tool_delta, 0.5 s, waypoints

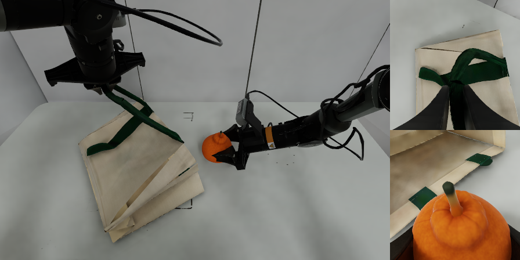R 56 436 392, -87 45 20, 25 4 97, 66. L -195 236 387, -29 83 49, 88 3 47, 13. Camera 496, -1 69 73, 100 1 0

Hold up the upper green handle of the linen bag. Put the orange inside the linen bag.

R519527530508504495494 L505503489498501500494
